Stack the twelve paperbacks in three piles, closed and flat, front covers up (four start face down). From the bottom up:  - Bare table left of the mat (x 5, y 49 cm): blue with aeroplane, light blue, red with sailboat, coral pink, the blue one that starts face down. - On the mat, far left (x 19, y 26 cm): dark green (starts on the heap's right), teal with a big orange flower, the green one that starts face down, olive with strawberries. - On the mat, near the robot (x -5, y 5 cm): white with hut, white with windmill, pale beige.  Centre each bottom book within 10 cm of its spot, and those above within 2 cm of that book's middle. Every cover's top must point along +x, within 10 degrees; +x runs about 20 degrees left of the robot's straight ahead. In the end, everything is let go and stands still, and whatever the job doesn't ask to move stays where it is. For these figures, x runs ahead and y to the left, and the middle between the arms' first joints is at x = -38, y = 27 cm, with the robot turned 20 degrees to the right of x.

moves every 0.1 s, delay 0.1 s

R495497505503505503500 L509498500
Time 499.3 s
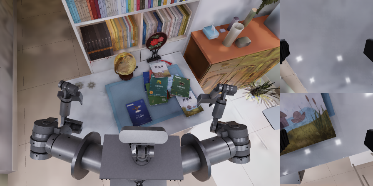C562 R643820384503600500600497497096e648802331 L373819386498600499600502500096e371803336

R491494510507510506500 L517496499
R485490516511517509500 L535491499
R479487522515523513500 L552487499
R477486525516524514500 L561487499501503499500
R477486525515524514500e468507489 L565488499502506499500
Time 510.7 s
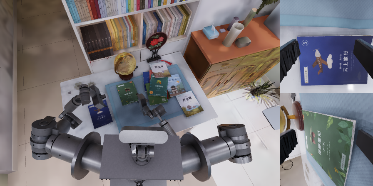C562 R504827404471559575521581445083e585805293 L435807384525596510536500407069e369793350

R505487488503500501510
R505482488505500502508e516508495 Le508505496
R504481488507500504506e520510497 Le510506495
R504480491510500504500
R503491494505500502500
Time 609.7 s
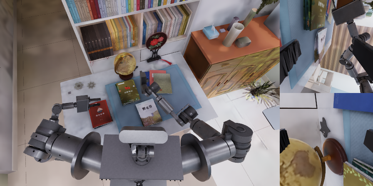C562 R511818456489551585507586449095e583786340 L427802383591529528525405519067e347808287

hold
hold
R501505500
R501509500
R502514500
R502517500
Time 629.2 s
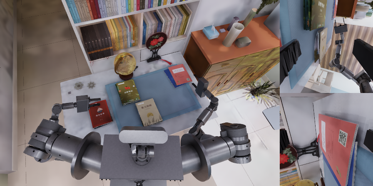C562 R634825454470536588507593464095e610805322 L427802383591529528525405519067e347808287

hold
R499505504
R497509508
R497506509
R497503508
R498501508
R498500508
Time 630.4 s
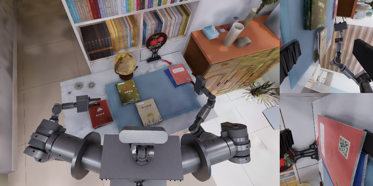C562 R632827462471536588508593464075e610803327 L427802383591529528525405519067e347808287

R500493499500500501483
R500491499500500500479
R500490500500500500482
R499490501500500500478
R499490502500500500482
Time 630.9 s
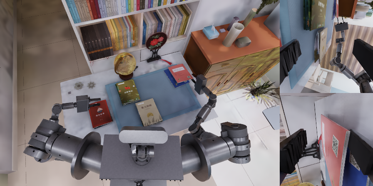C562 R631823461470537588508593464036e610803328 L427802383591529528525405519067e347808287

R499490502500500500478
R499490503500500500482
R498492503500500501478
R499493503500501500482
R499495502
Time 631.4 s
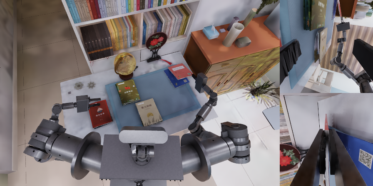C562 R631818463471537588508593464004e609802329 L427802383591529528525405519067e347808287

R499497501
R500494500
R500490500
R500489501
R500489501
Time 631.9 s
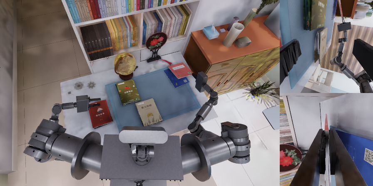C562 R631814463471537588508593464004e609801330 L427802383591529528525405519067e347808287

R500494500
hold
hold
hold
R495494497501500501496
R489488493502499501496
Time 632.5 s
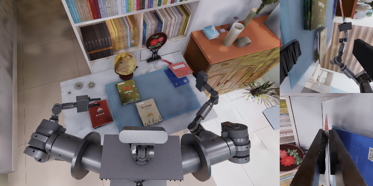C562 R629811462471535589508593465004e606801328 L427802383591529528525405519067e347808287

R479477486504499500496
R471467481505500500496
R466467478506498497496
R465468477507496494496
R461475474510493484496
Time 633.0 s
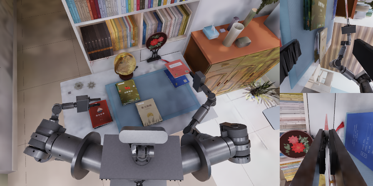C562 R612794451469527591518596478004e599803317 L427802383591529528525405519067e347808287

R456481472513490475496
R454486469514487468496 Le494498500
R453489468516485463496 Le493497500
R453490468517485463496 L507499502499500499500
R453490467517486463496 L516498504499499498500
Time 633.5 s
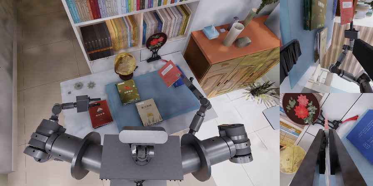C562 R587786435462523590576564516004e602809300 L429802384591529528524405520067e349809288

R452490467518486463496 L525496506499497497500
R452489468519486463496 L532494508498496496500
R453491468520486464496 L534494508498497496500
R453492468520486465496 L534495508498497496500
R453499467517488468496 L533495508498497496494
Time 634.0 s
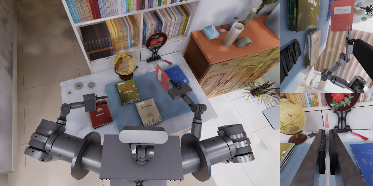C562 R563781419455520587588496547004e612813290 L445800388591524533517404524067e360812290

R453504468515489472496 L533494508498497497494
R452507468515489474496 L534494508498497497500
R452508467515489475496 L534494507499497496500
R452509467515489475496 L534494508499497496500e537503500
R452508468515490476496e494500494 L534494508498497496500e537502501
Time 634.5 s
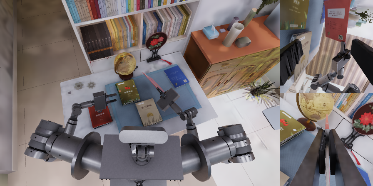C562 R537784402448522583560440553004e615814287 L463797392590520538509405528061e377814291

R452508467516489476496e491500496 L534494508498497496495
R451508467516489476496 L533495507498497496495
R453507469516490478496 L530496508499498497492
R455506469516489479496 L528498509499499498493
R468505478511492484496 L525500510499499498488
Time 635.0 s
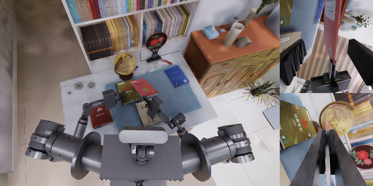C562 R510789385442522578514408537004e612814286 L480795397589516542502405532052e394814293

R480503487507496491496 L524502509500499499489
R491501494504498496496 L519502508501500500489
R498500499 L515502507500500500492
L508501504500500500479
L502499500500500499481
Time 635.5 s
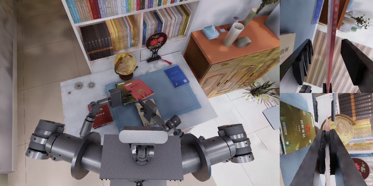C562 R505789381440522577506405532004e610814287 L489796401589516542501406533020e401813296

L499500500501500500494
hold
hold
hold
L500500500500500500483
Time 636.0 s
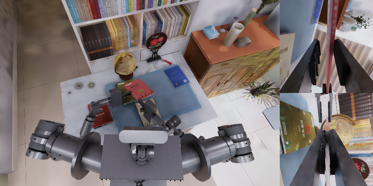C562 R505789381440523577505405532004e610814287 L489796401589516543501405532011e401813296

L500500500500500500483
hold
hold
hold
R500500500500500500514
hold
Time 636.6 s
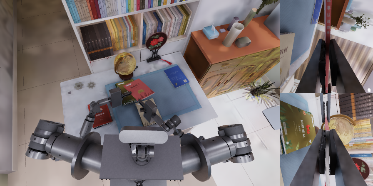C562 R505789381440522577505405532013e610814287 L489796401589516542501405532005e401813296

R500500500500500500494
R500500500500500500490
hold
hold
hold
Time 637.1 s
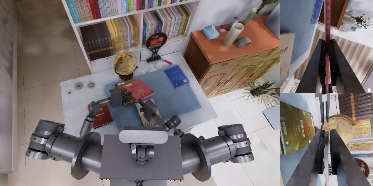C562 R505789381440522577505405532007e610814287 L489796401589516542501405532005e401813296

hold
R500500500500500500517
R500500500500500500517
hold
hold
hold
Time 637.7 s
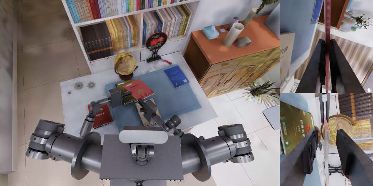C562 R505789381440522577505405532023e610814287 L489796401589516542501405532005e401813296

hold
R504499495500500500518
R507497491500500500518
R510497487499500500522
R513496483500500500518e506500478
R508498490e503500484
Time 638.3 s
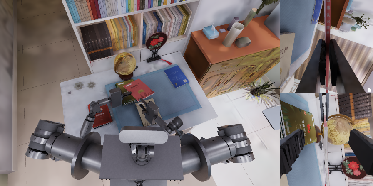C562 R510787376440522577506405531060e612814283 L489796401589516542501405532005e401813296

R502501498 Le494501501
Le494501501
hold
hold
hold
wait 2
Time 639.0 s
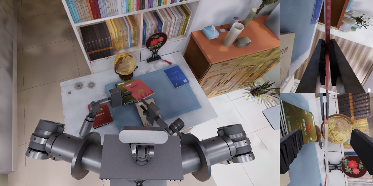C562 R510787375440522577506405532060e613814280 L489796401589516542501405532005e399813296

hold
hold
R503502505496501503536 L493501497500501501496
R506503510492503507536 L486501494501502502496
R514506521484507515511 L470503488503504505496
R520510530476510521500 L457505482504507507496
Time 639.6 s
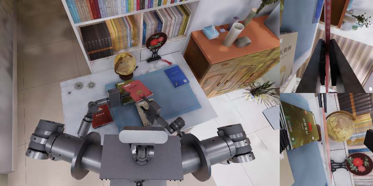C562 R515790382442527577525416548095e609813280 L480797396591519538508405529005e388814297

R523511535474512523500 L449506480505508509496
R524510537474514525500 L445506479505508510496
R524510538474516525500e469490498 L444506478505508510496e450495498
R524510537474516525500e466489503 L444506478505508510496e453493496
R524510537475517526500 L444506479505508509496
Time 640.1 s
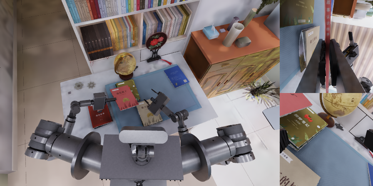C562 R528796402448538576571471564096e596809283 L450800384591533525529406517005e361811295

R524511539476519526500 L444506479505508509496
R526512542476519526500 L446509479504507508496
R528513545477519527500e489494533 L449511480503505506496
R530514548479520529500e499498538 L452513481501502503496e474489474
R534515552480521528500 L454516482500501502496e481490470
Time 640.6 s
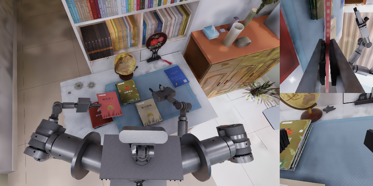C562 R545805427454546576587539530096e585803297 L421805373590541518540409509005e340805287

R533516551479521529500 L458517483
R531515551480521529500e497490542 L460517483
R531516551480521529500e504491544 L471512488
R533516551480522529500 L482507493
R531514548482521527500 L491503496
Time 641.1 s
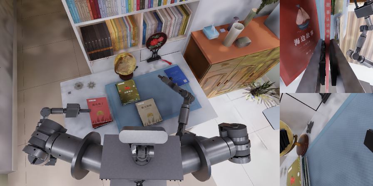C562 R561814452458550576556580478096e583797316 L406812367589541518540409509005e334801277

R528511545484519525500e506485542 L498501499
R520508531489514518500e510492529
R512504519494508510500
R505503508497503504500
R501500502
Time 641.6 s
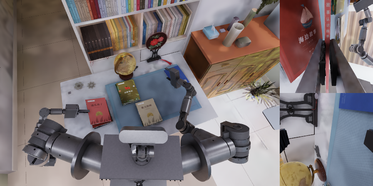C562 R570818466460552576524586454096e584791330 L405812366589541518541409509005e334801276

hold
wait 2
R501505500 L500505500
R501509500 L500510500
R501514500 L500511500
R501517501 L500511500
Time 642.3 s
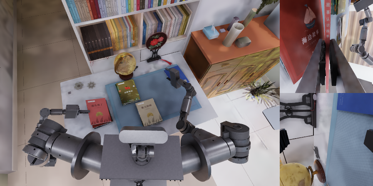C562 R570822467460552576525586455096e586792330 L405816367589542518541409509005e334801275

R502515500 L500508500500500503514
R501512500e509507498 L500504500499500506513
R500506500e508506498 L500506499498500506517
R501502499 L500509499499500506512
R504501501 L500511499499500507516
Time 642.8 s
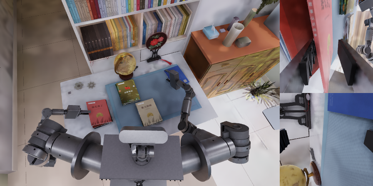C562 R571826467460552575525586454096e589794331 L405820366584551517550414510036e333800276

R507500503 L501512499498500507513e493496504
R514500507 L503511500498500507516
R520500510 L504510500498500507513
R523500511 L505507501498500506516
R524500511 L506504501499500506513
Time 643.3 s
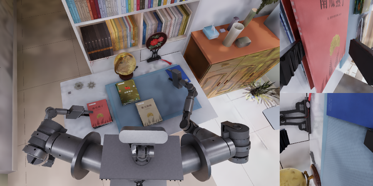C562 R580827471460552575525586454096e595794335 L407826366576563515561422512068e331799279

R524500511500499500500 L500500500500500504509
R524499512 L494498499500500501506
R525499513 L490496498499500500510
R525500512500499500500 L489494497500500500508
R524500511 L488487498501500497510
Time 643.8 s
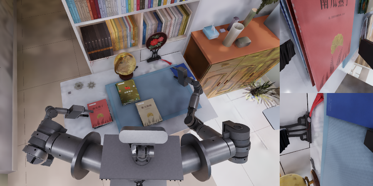C562 R593827477458552574525585455096e604793342 L403823366576563515562423512087e329798279

R524499511 L487481498501500494508
R517499508 L488480498502500492506
R511499506 L490479498502500490500
R508489497 L499486503501499493500
R508478489 L508494507500498496500
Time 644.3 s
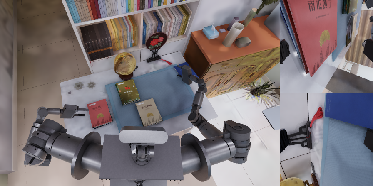C562 R601824479458552575525586455096e610792345 L399814365584552517551415510095e328797277

R530484486502501502500 L521491514499496494490
R552491485504502503500 L531487520499495491490
R560494484504502502500 L536484523499495490488
R561494484504502501500 L538483525499495489489
R560495485504502501500 L537484524499495489488
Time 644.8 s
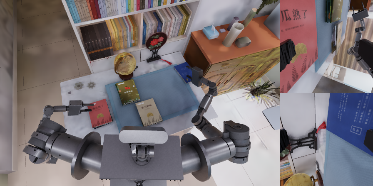C562 R629817469458544579521590461096e620797341 L418806377590537524533407516075e339804283

R556495485503502502500 L534485523499495491491
R540496489502502502500 L523489515499497494494
R525498494 L514494508499498496500
R511500497 L507497504
R502500499 L502499501
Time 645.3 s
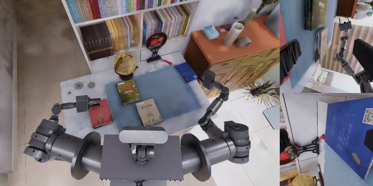C562 R644815465459541581518591463096e629799339 L427802383591529528525405519067e348808287

hold
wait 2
R505506500502500501500
R509512500504500502500
R517522499507500503500
R524530499509500505500
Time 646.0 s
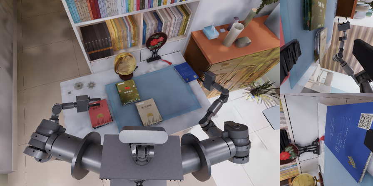C562 R648821465458534584516594470096e632799338 L427802383591529528524405519067e348809287

R519524499506501504500
R513515500504501502500
R506507500
hold
hold
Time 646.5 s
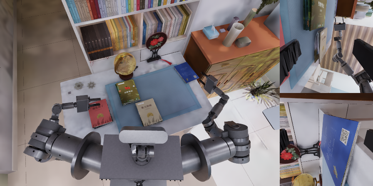C562 R654828465457526586512596476096e637799338 L427802383591529528524405519067e348809287

hold
R498505504
R496511507
R495507508
R496502507
R496501507
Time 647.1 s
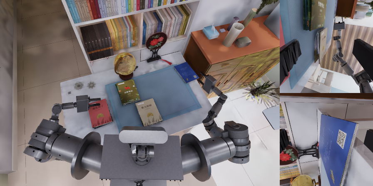C562 R652832468457526586512596476096e637798340 L427802383591529528524405519067e348809287

R496501507
R494500511
R492499515
R496499509499499500484
R499500502497499499484
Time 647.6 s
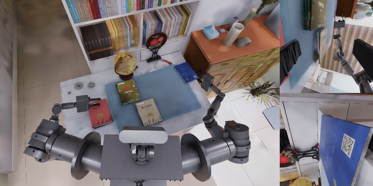C562 R650832473456528586512596475083e637796343 L427802383591529528524405519067e348809287

R500498501496500498479
R500495501496500498482
R500494500496500498479
R500493500496500497482
R499492501498500499478
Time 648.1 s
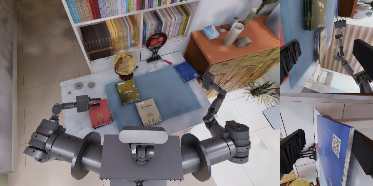C562 R650830473458536583516593468050e637795344 L427802383591529528524405519067e348809287

R499492501500500500482
R500493501500500500478
R500494501500500500482
R499495501500500500479
R499495501500500500482
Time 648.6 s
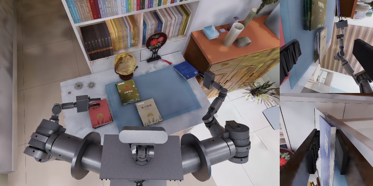C562 R650826474458536583516593468006e637795344 L427802383591529528524405519067e348809287

R499496501500500500495
R500497501500500500495
R503493495500500500495
R506489489
R503487493
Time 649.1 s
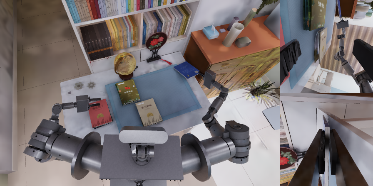C562 R651822472458536583516593468005e636795344 L427802383591529528524405519067e348809287

R501484498
R500490500
hold
hold
hold
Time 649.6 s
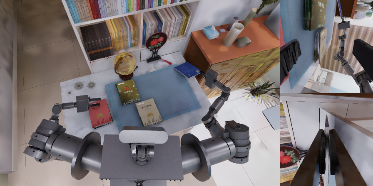C562 R651818471458536583516593468004e634796342 L427802383591529528524405519067e348809287

R495494497
R490487493501500501496
R480477487503500502496
R472467483504500502496
R468465481504500501496
R467464481504500501496
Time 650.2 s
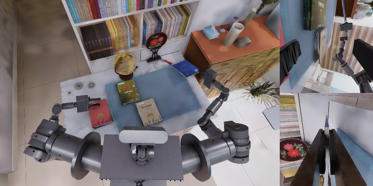C562 R637801463457530585513596474004e624800336 L427802383591529528524405519067e348808287

R464469479507497495496
R461474476510495489496
R457482473513492480496 Le494498499
R454488471516489473496 Le493497499
R452490470518489471496
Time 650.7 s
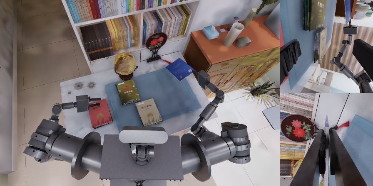C562 R614789449454524586549587502004e614806322 L427802383591529528524405519067e347808287

R451491470519489470496
R451493469518488470496
R452492469519488469496
R451491470520489469496e500507470 L508499502500499499500
R451491470520489470496e502506472 L515498504499499498500
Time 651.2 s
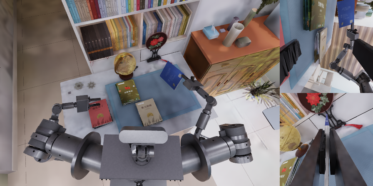C562 R587783433450521584584536541004e614811305 L429802384591528529523405520067e349809288

R451492469520489471496 L525496506498498498500
R452493469520490471496 L532495508497497498500
R452498469518491473496 L533494508497498497500
R451502469516491475496 L533493508498497497500
R451506469515491477496 L534494508498497497494
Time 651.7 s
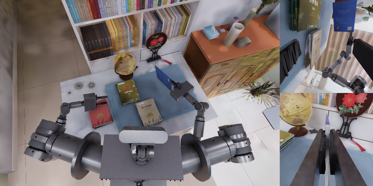C562 R563781419446520582579478558004e616813293 L444800388591526532518405526066e360812291

R451508470515492479496 L535494508498498496495
R451509469515492479496 L534494508498497497500
R451508468515492479497 L533494508497497497500
R451508469515492479496 L533494508497497497500
R451508469515491479496 L534494508498497497500
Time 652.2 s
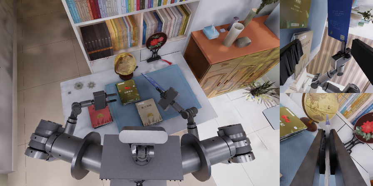C562 R533785401442521579547429553004e614814285 L465796393590523537511406532062e378814295

R451508469516491479496 L534494508498498497494
R451507470516492480496 L533494508497498497494
R453507470515492481496 L530496508498498497492e535499502
R454506471515492481496 L528498508499498498493e532498502
R467504480511495487496 L526500509500499499488
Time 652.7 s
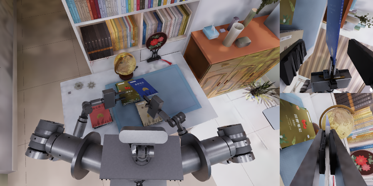C562 R509789387439521576510407534004e610814282 L480795397589520540505407536051e393814297

R480502487507497493496 L524503509500500500490
R490501493504498496496 L519503508500500500490
R498500499 L515502507500500500491
L508502504500500500479
L502500500500500500481
